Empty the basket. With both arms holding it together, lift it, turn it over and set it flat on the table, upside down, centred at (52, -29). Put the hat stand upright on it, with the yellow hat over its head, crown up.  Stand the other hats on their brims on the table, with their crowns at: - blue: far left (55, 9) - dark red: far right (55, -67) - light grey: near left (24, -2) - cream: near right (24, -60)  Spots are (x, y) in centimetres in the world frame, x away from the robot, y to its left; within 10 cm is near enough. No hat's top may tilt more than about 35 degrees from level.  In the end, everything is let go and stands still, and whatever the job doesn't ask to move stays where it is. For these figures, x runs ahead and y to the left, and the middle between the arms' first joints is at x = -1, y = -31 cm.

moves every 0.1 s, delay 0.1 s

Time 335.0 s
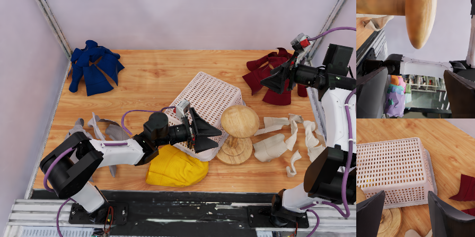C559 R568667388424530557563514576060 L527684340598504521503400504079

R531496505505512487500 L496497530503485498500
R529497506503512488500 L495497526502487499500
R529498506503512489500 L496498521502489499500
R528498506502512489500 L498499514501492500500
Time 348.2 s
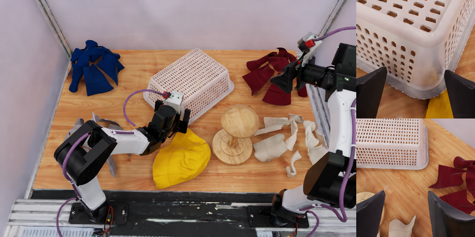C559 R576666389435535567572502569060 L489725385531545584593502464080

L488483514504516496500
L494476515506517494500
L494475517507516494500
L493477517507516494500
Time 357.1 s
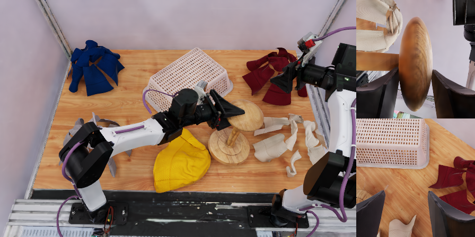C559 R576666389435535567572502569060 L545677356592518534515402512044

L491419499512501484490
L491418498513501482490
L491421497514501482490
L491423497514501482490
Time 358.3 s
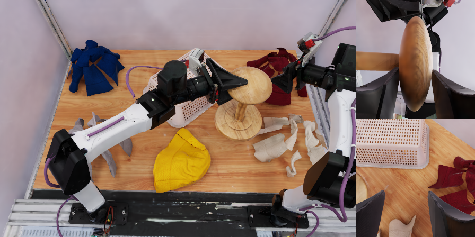C559 R576666389435535567572502569060 L539639360593499536499400499044

L477514544496490503490
L479518544496491502490
L480515543498491500490
L481511543500492499490
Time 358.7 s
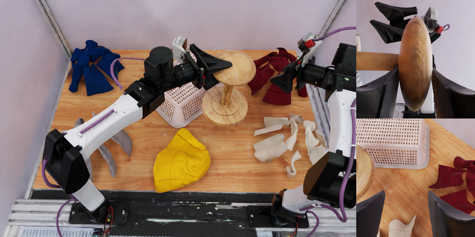C559 R576666389435535567572502569060 L530638372589502546502400501044

L482512545500491499490
L482512548500491499490
L483514549500491499490
L483515550500491499490
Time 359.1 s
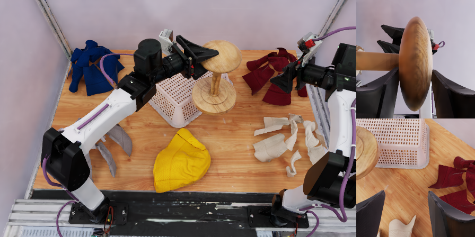C559 R576666389435535567572502569060 L521638385584502555501400501044

L482516551500491499490
L482515550500491499490
L482513550501491498490
L481512550501491498490
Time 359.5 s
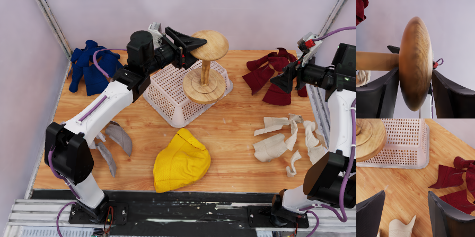C559 R576666389435535567572502569060 L514639396579503562502400502044

L481512550501491498490
L480512551501491498490
L479513551501491498490
L479514550501491498490
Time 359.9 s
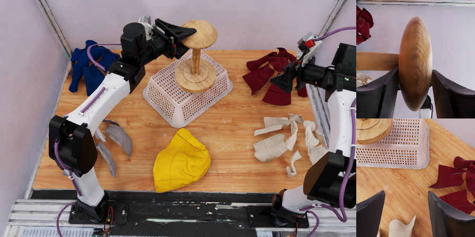C559 R576666389435535567572502569060 L507640408573502568501400502044

L483525542501492498490
L489532534501494498490
L494534526501496498490
L499537519500497498490
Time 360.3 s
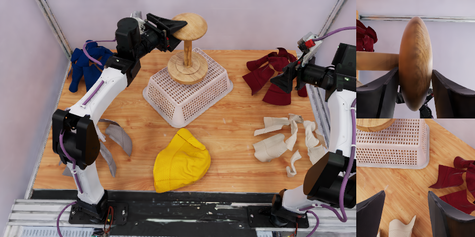C559 R576666389435535567572502569060 L501642417568501573501400501044

L500541516
L501544514
L501543514498498499490
L500541513498498499490
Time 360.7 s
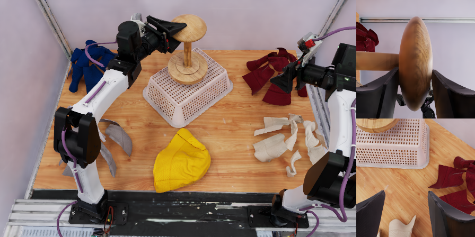C559 R576666389435535567572502569060 L501645418568500573501400500044

L500538512
L500537511
L500536512
L500536512
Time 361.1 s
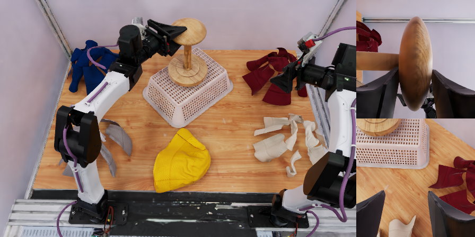C559 R576666389435535567572502569060 L501649419568500573501400500044

L500535512
L500533511498498499490
L499531510498498499490
L499530510498498499490
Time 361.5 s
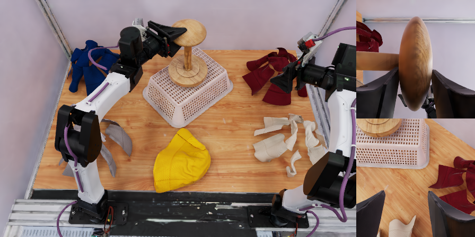C559 R576666389435535567572502569060 L501650419568500573500400499044

L499530510498498499490
L499530510498498499490
L499528510497498499490
L499520508
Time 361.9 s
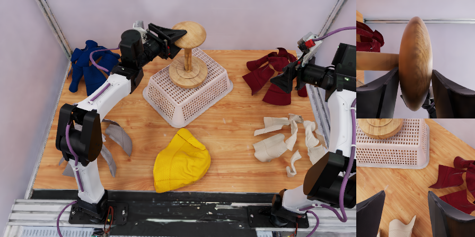C559 R576666389435535567572502569060 L501654420568500573500400500044

L499505504
hold
hold
hold
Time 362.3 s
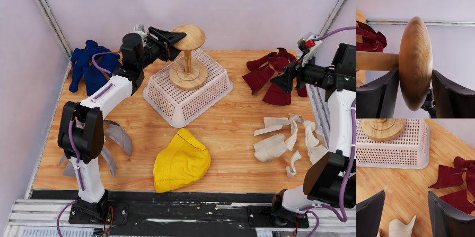C559 R576666389435535567572502569060 L501657421567500574499400501044

hold
hold
hold
hold
hold
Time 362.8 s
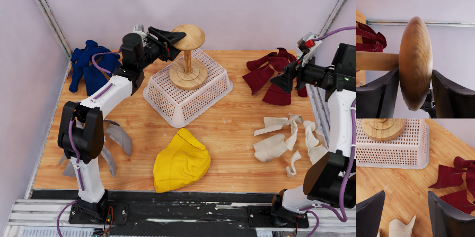C559 R576666389435535567572502569060 L500657421567500574499400501044

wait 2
R489503490499500499495 L500501500500500501537
R478506481498500498495 L500502500500500501537
R469509472498500497500 L500502500500500501536
R473501477 L500510500496500502505
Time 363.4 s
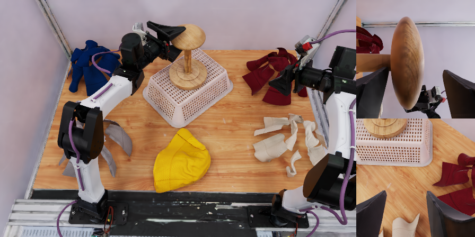C559 R571670385434538564571505570056 L500653422566494575496400495079

R475497478501501497493 L501515500493501503500
R476500480501503496493 L501516500493501503500
R470507476499503496495 L501516500493501503500
R477504481500503497500 L501514500494501503500
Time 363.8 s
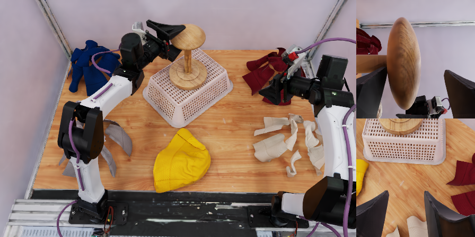C559 R563670377434541563570504571050 L500654422566495575497400496080

R479500483501504497493 L501511499495501503500
R479502484501505497493 L501508499497501502500
R471507478499504496494 L501504499
R478503483500503497500
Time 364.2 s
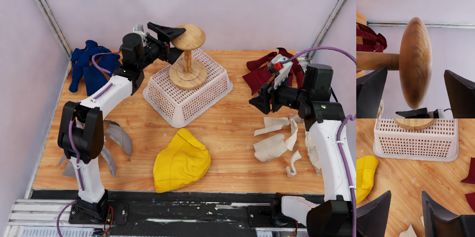C559 R554672369434544561569503572043 L500657422566500575499400501080

R481501485501505497493
R481504484500506497493 L501498500
R473509478498505497495 L501498500
R479503484500504498500 L501498500
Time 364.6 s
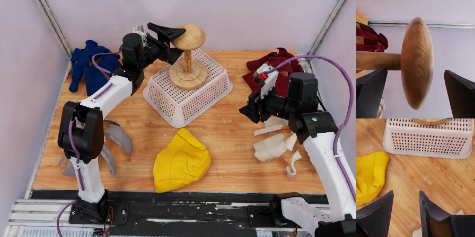C559 R546675362435548559569503573036 L500658422566501575499400501080

R482502486501507498493 L500498500
R482504486500508498493 L500498500
R474508480499507497495 L501498500
R480503486501506498500 L501498500
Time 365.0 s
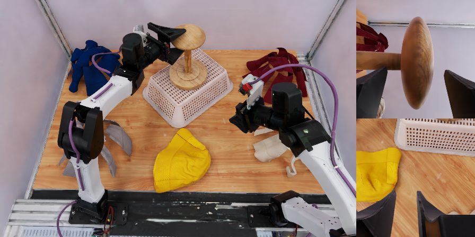C559 R537677354436551557567502574030 L500658422567501575500400501080

R484503489501508498492 L501498500
R484506488501509498492 L500498500
R477509482500509498495 L500498500
R481505486501507500500 L500498500
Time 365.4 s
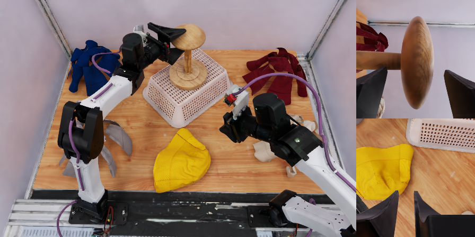C559 R529680346437555555567501575022 L500658422567501575499400501080

R484505489501510500495
R485507491501511500495
R478511484500511499500
R481509489500509499500
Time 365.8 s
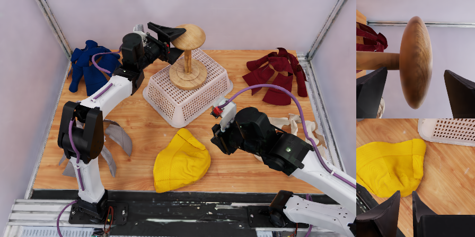C559 R522683338439558554567501574018 L500657422567500575499400500080

R482512491500511499500 L491500492
R483514491500512499500 L483500483
R478517485500511499500 L477501474
R481513488500509500500 L478500477
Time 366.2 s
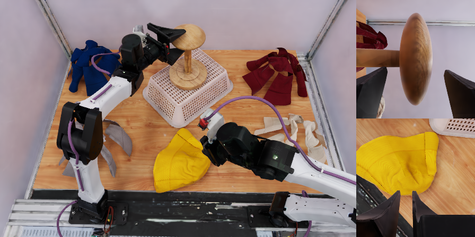C559 R515688330443562553568501573018 L499658419567500574499400501080

R482514490500510500492 L476498477
R481513490501511501492 L476502476
R475516482500510500495 L473510471
R479511487501509501500 L478509478
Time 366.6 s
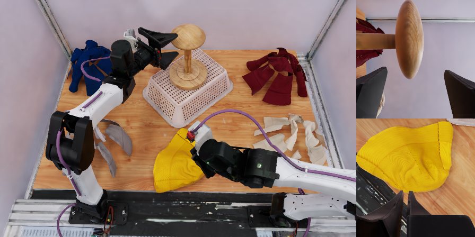C559 R509694323447567552570500572009 L493655412567498574499400499080

R479510489501510502500 L479505479499500501500
R477506489502510503500 L479505480500500503500
R471508482501509502500 L476510477500500504500
R474502487502508503500 L480510482499499504500
